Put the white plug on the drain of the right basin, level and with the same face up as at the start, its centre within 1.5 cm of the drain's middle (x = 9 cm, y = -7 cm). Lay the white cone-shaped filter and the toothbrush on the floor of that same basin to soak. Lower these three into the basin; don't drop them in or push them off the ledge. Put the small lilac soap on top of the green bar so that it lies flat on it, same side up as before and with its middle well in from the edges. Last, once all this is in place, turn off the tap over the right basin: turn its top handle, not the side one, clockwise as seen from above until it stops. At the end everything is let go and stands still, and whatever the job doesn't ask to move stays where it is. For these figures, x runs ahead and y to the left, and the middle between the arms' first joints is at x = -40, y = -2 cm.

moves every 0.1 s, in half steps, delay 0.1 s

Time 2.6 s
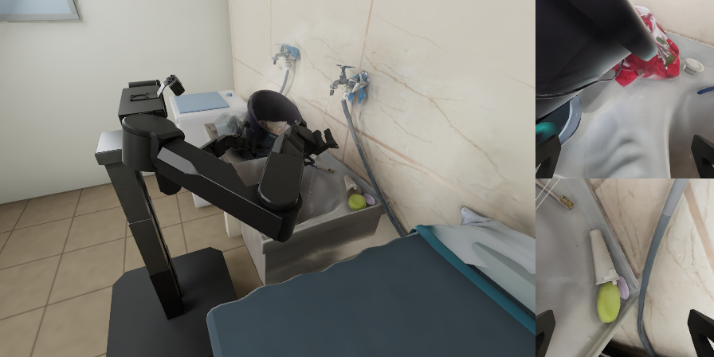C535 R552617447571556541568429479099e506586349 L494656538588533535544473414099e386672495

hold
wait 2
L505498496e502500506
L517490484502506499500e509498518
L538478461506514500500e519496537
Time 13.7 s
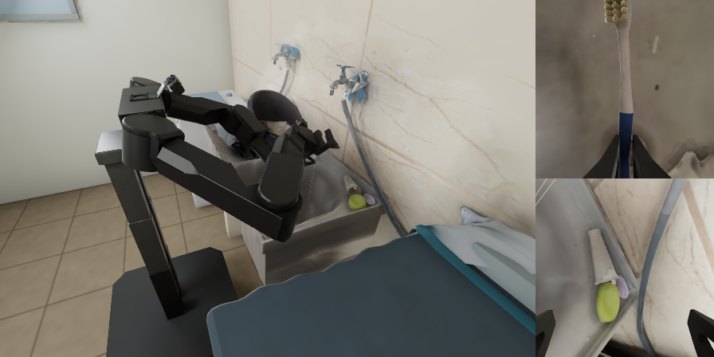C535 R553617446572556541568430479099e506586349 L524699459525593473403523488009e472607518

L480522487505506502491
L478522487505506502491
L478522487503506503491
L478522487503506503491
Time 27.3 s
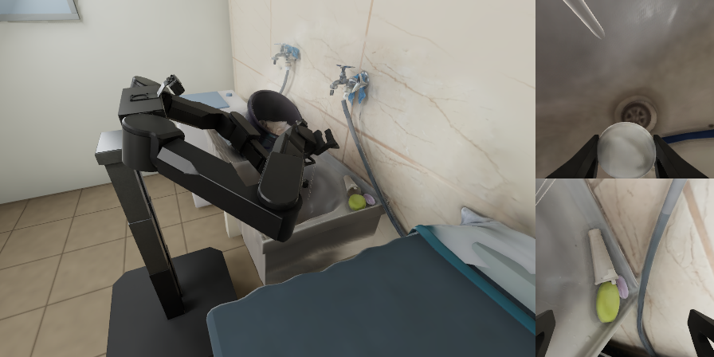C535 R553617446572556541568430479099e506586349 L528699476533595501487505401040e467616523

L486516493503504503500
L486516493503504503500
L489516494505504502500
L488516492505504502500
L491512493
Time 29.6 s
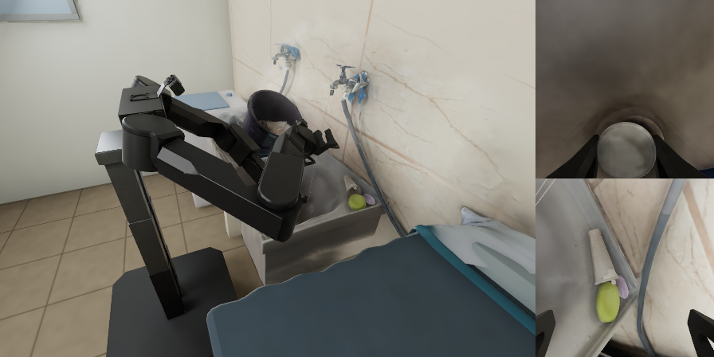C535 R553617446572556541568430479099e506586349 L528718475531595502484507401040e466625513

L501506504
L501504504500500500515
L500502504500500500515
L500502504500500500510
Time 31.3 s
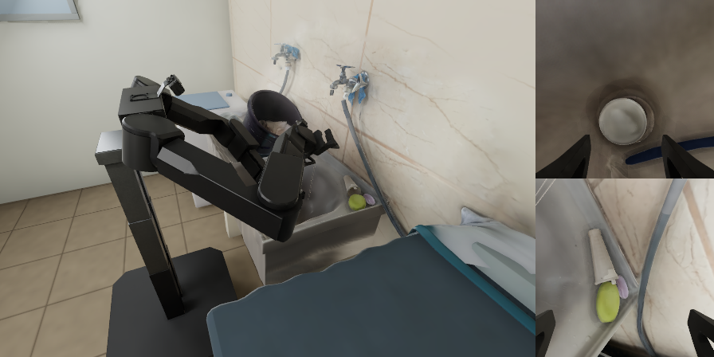C535 R553617446572556541568430479099e506586349 L525711474531595501484506401053e466623518

L506490509
L506490510
L506492510
L504496505
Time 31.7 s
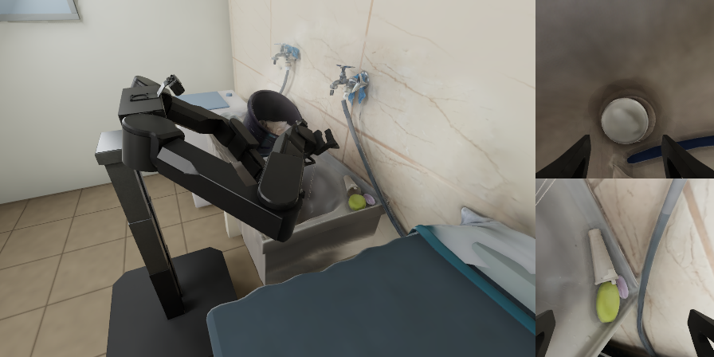C535 R553617446572556541568430479099e506586349 L525711475532595501484507402053e466622518

hold
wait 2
R512516513489504504495 L499482498
R524530527480506508495 L497466499
R545552559465508516486 L496428506
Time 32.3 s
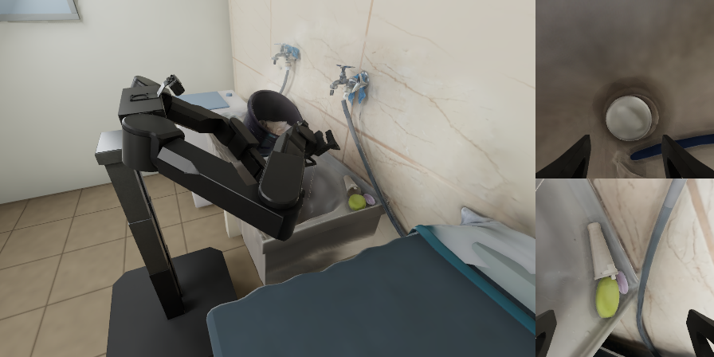C535 R554619447571559537568430481096e507586353 L525709476531595502485507401053e466620520

R560570573454512519489 L490404513
R574574578449516518483 L483384522
R573576570448518521489 L476378525
R579574557451520518485 L470376527493504499500
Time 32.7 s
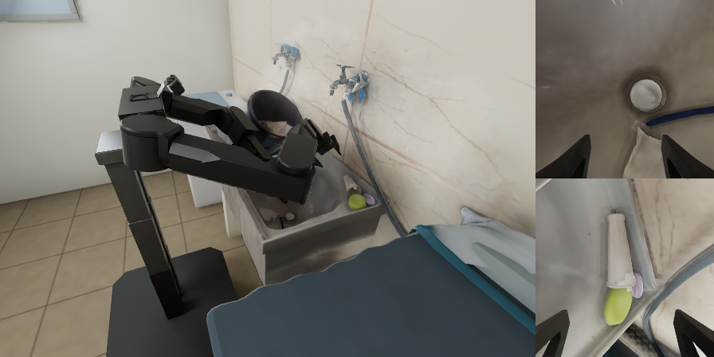C535 R563633461563577510577437499075e516584379 L522691481531595505485510402053e465610530

R580572550456520513491 L469374530492504497500
R570566519471516509494e492492630 L466378538493510494500
R560558493486512503500e489500580 L459384542493518494500
R548532470492510497500 L450398559493528492500
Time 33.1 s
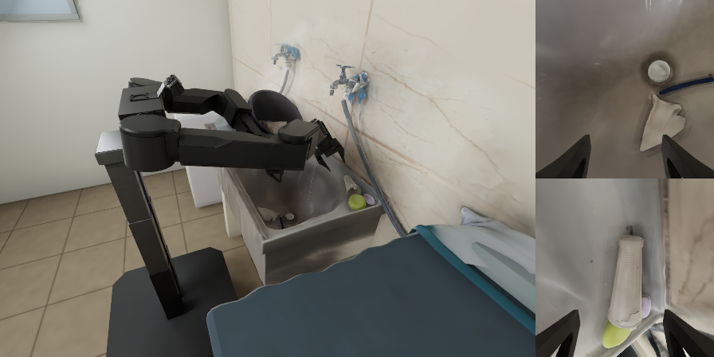C535 R572646473555582488583445509062e517583409 L516671489533594503482509402053e461597544

R532522472497508499500 L445406567491534489500
R511520491 L446424575491534489500
R508518493 L453434571492534486500
R502516499 L470454549496522489500
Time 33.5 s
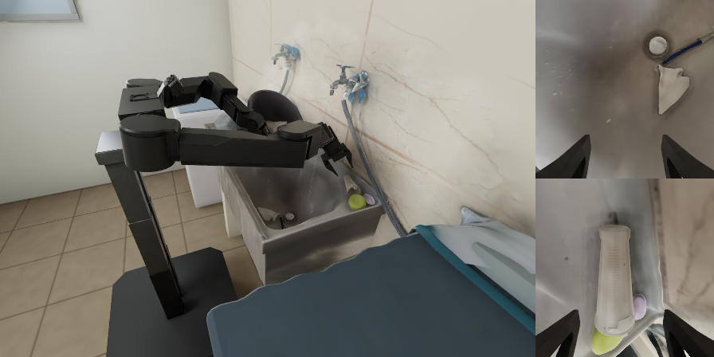C535 R580649468556582484583445506062e517583412 L503653504536592488456506411053e441582564

R496516501 L481470533498512494500
R494514500 L496486506499508496500
R494514500 L502492499
R494514500 L502496499
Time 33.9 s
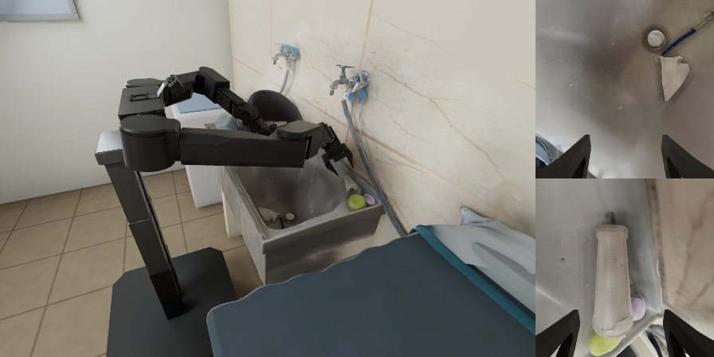C535 R580649468556582484583445506062e517583412 L499648510538591483448506415053e430578570

R494516500 L502496499
R494514500 L503496501
R494512502 L504496500
R498504501 L503498501
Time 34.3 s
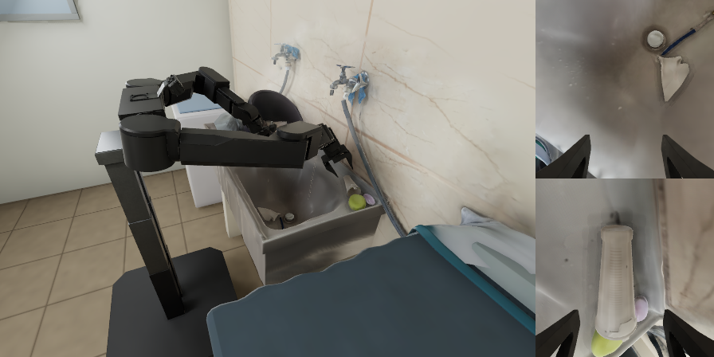C535 R580651468555582483583445507062e517584413 L499648510538591483448506415053e430578570

hold
hold
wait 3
R510516494
R519534488499500503500
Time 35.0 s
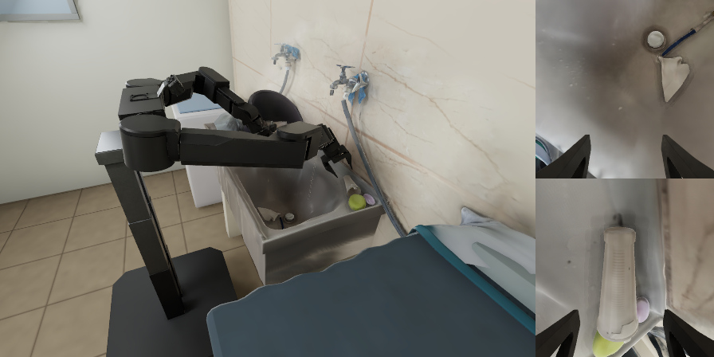C535 R580651469556582484583445507062e516584413 L499648510539591483448506415053e430578570

R523546482498502505495
R523546482498502505495
R523534487499504503495
R522524489
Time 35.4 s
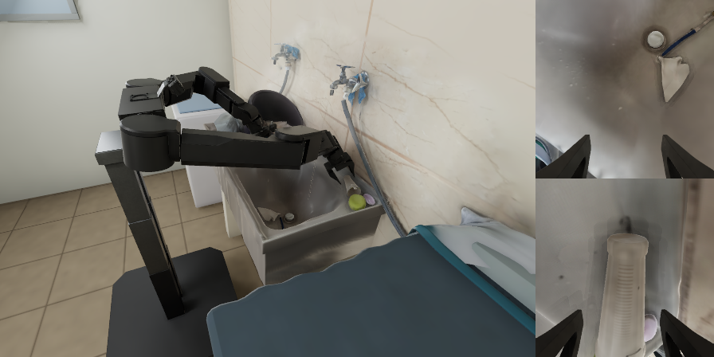C535 R584659467553583485585448508057e515587417 L499648510539591483448506415053e430578570

R514518492498502501495
R510514494
R509512494500502500492
R507510497500502500493
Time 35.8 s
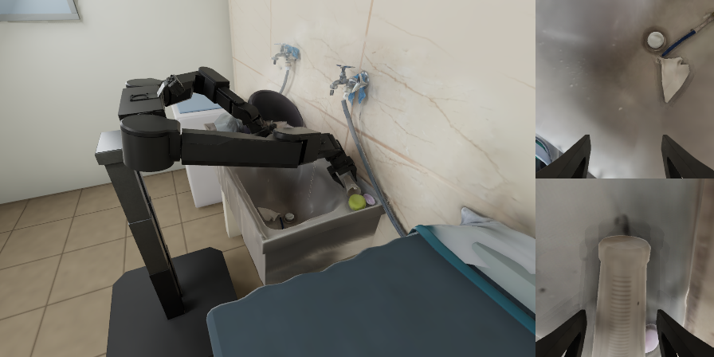C535 R587663465553584484585448508051e514589422 L500648510539591483448507415053e430578570

R504510499500500500492
R502508499500500500493
R500506500500500500492
R500504500500502500492
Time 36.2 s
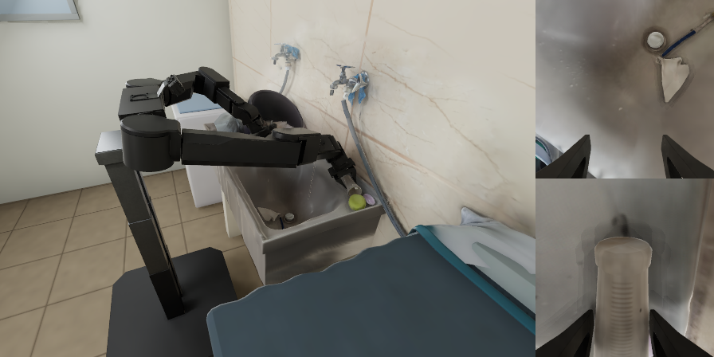C535 R587664465553584484585448507041e514590423 L500648510539591483448507415053e430578570

R500504500498500501495
R500504500500500500495
R500504500500502500506
R496498501
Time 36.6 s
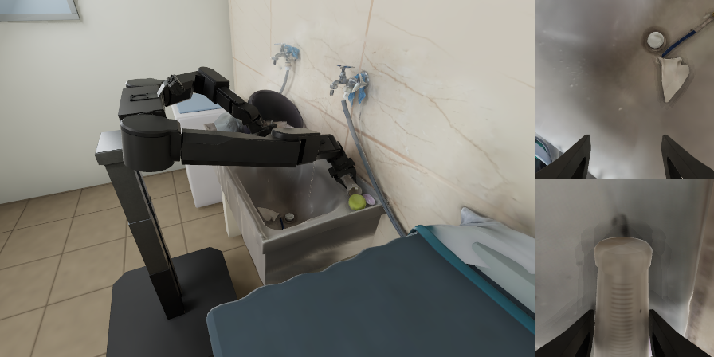C535 R588664465553583483585448508040e513590424 L500648510539591483448507415053e430578570

R497490503
R492464507
R484440513
R469418515504496499500
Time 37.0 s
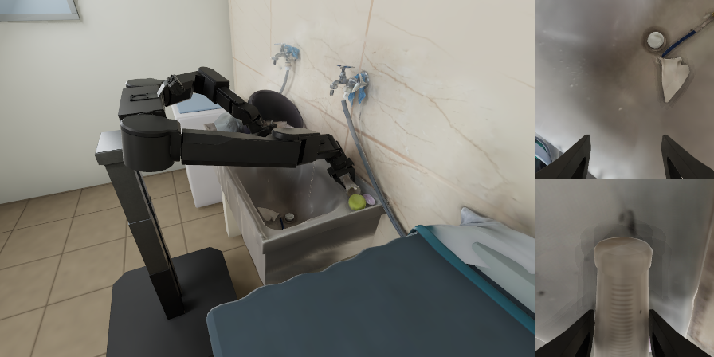C535 R585664465551584481586449508040e514589422 L500648510539591483448507415053e430578570

R463400510505496496500
R473428513506492498500
R488464518506492500500
R495482515
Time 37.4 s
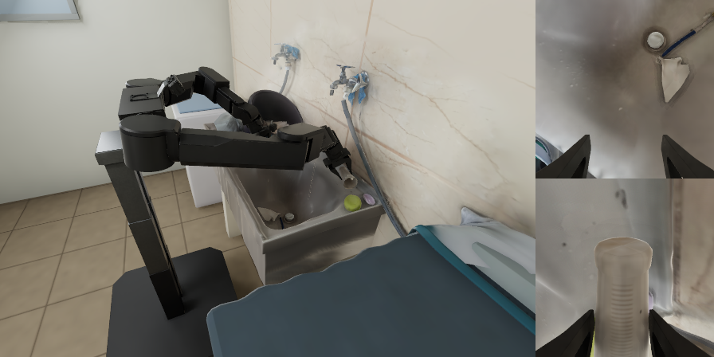C535 R580652464552583481585448508040e517584411 L500648510539591483448507415053e430578570

R498484512
R498484512
R500484511
R499484509
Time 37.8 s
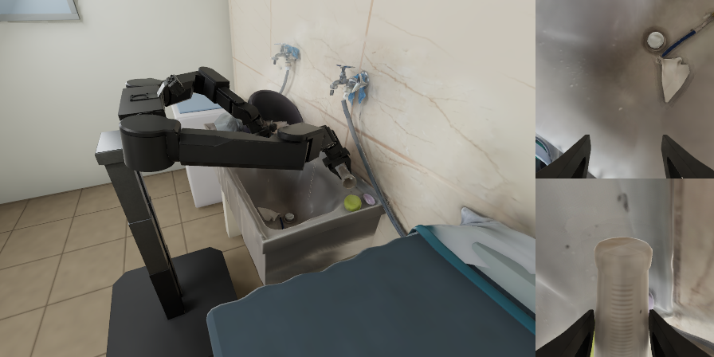C535 R580652465552583482585448508040e517584411 L500648510539591483448507415053e430578570

R502484506
R502490506
R502496499
hold
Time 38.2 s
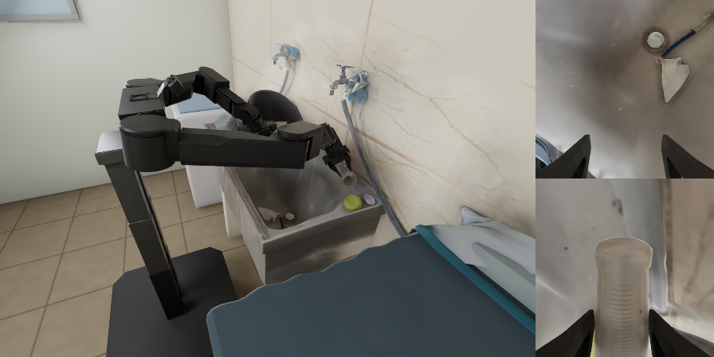C535 R580650466553583483585448508040e517583411 L500648510539591483448507415053e430578570

hold
R472502490
R443504482
R422512477
R443516482
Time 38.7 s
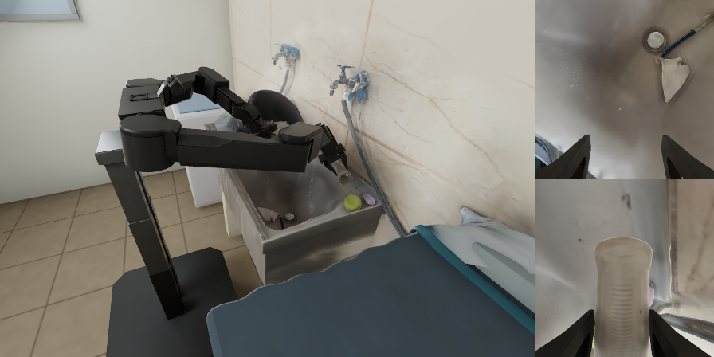C535 R575648464554582483584446506040e518583406 L500648510539591483448507415053e430578570

R435534489499494509500
R429540485499498509500e500506474
R418544479500496511500e501502470
R448534473493494505500
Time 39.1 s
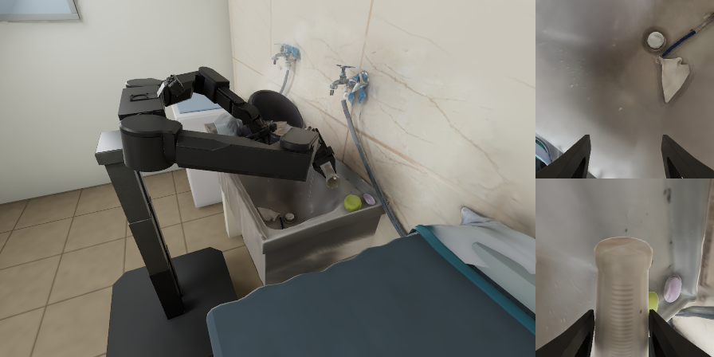C535 R562652462551585485586450505040e518584398 L500648510539591483448507415053e430578570

R457532483497498510500
R448546484497500514500
R437562478497498519500e500510494
R451556479497500514500e499500498
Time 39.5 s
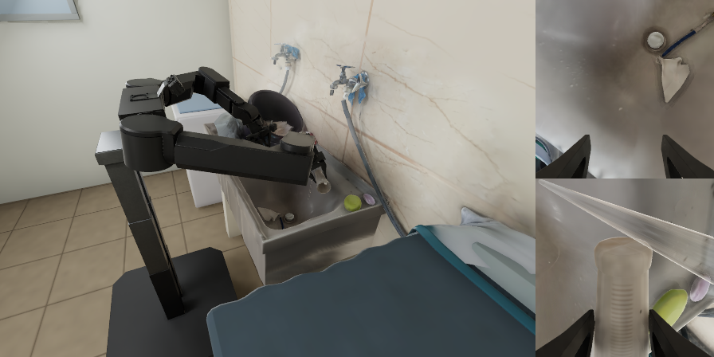C535 R553657460545588485589455506040e518585395 L500648510539591483448507415053e430578570

R464552476493498509500
R463550483498500512500
R451566481500500515500
R458562480497500514500e499514503
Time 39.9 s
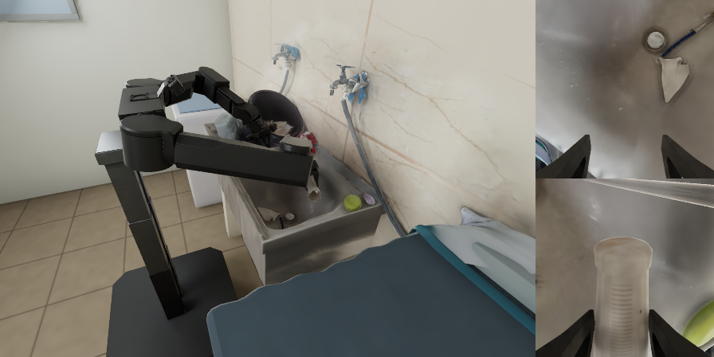C535 R546665458539591485592462507040e518586395 L500648510539591483448507415053e430578570

R463568478496500512500e499514509
R474566478495498509500
R469572487498500512500
R473562487497500510500
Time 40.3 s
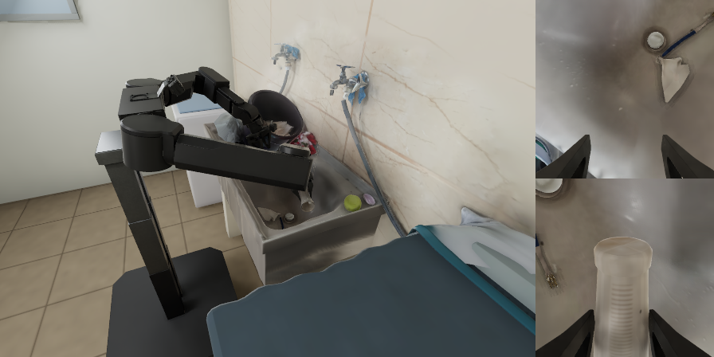C535 R540675456532594485595469507040e518589396 L500648510539591483448507415053e430578570

R475572482495500509500
R483576485497502508500
R480592482495502509500
R482568481496500506500
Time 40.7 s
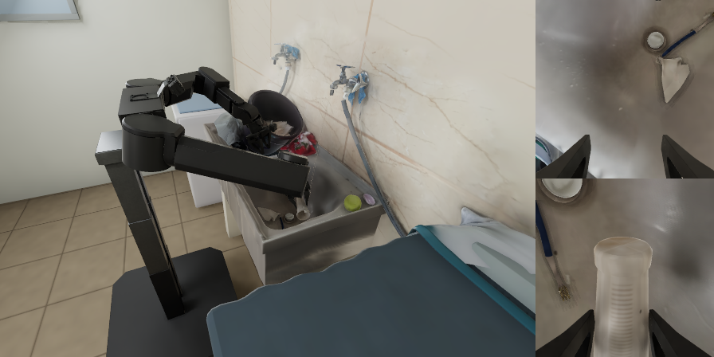C535 R536687455526595485596475507040e517596397 L500648510539591483448507415053e430578570

R489564483
R495572487496502501500
R491578482493502505500
R483586483493500505500
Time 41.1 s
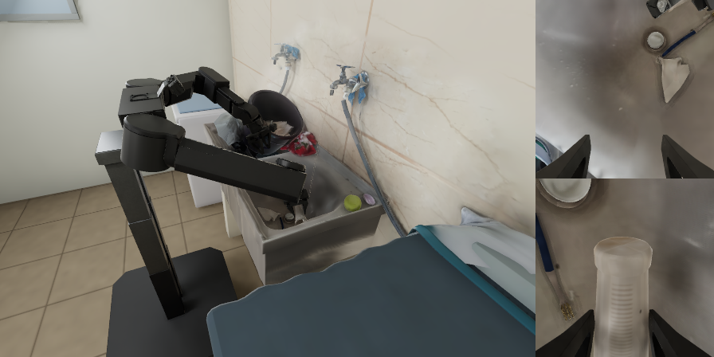C535 R535697454524596485597477507040e516602400 L500648510539591483448507415053e430578570

R495584487
R497570486
R493556483
R497542486
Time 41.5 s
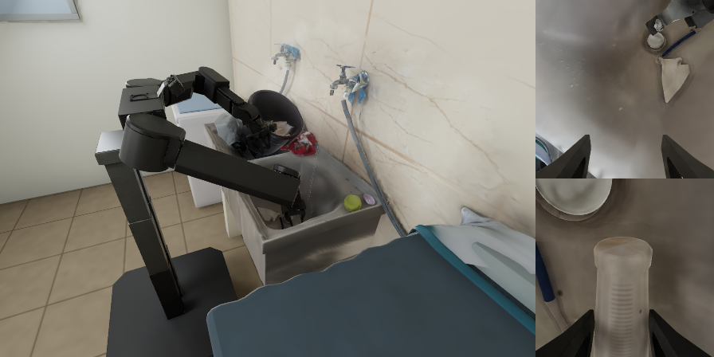C535 R534710454523596485597478507040e513610404 L500648510539591483448507415053e430578570

R499536487
R494534490
R491528489
R491524489
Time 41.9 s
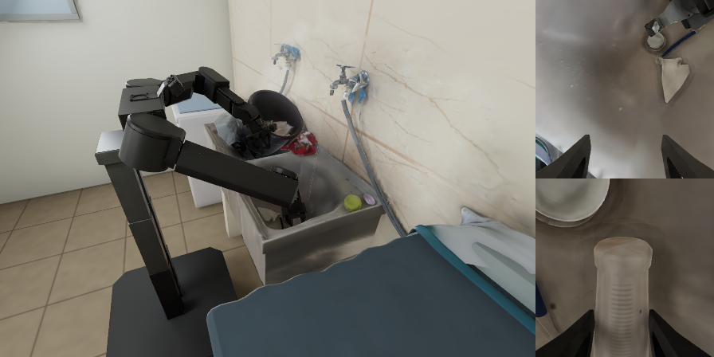C535 R534713454523596485597478506040e512612406 L500648510539591483448507415053e430578570

R491522489
R491522489
R489520489498500501516
R490518491498500501516
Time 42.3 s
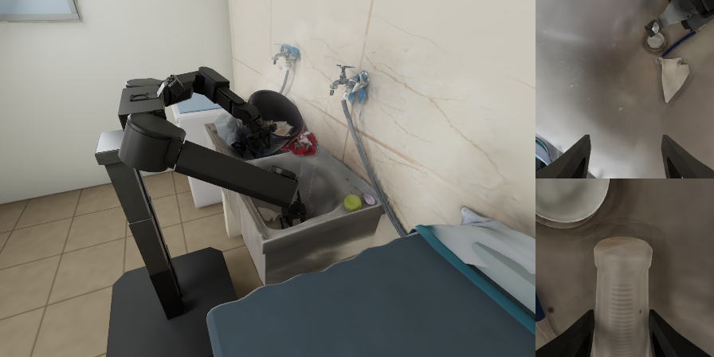C535 R535714453523596484597478506042e512613406 L500648510539591483448507415053e430578570

R489516489496498501511
R489516489
R492514490
R496508495
